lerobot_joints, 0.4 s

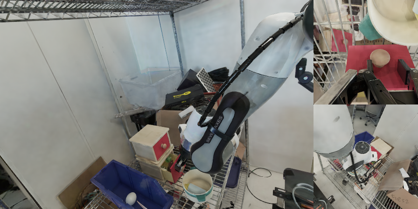R joints -16 47 10 -109 -3 183 -12, 720 -69 70, 47 4 -88, -7 100 1, 44. Camera 349 346 615, 66 -66 -36, -75 -61 -25
{"j1.pos": -16.2, "j2.pos": 46.8, "j3.pos": 9.8, "j4.pos": -109.5, "j5.pos": -2.9, "j6.pos": 183.4, "j7.pos": -12.2, "grip.pos": 50}

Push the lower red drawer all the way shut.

{"j1.pos": -14.5, "j2.pos": 52.0, "j3.pos": 9.1, "j4.pos": -98.5, "j5.pos": -2.7, "j6.pos": 178.9, "j7.pos": -11.9, "grip.pos": 50}
